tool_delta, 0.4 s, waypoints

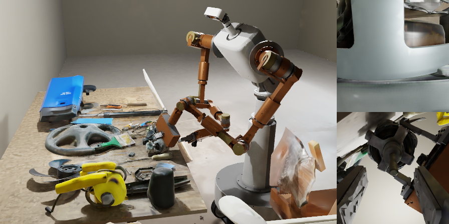R 72 806 1768, -90 4 -44, 34 -56 -75, 33. L -46 803 1709, -38 87 33, -40 -47 78, 76. Camera 854, 0 34 94, 100 0 0

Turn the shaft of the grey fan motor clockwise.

R497505530501500501492 L500500500500500500459
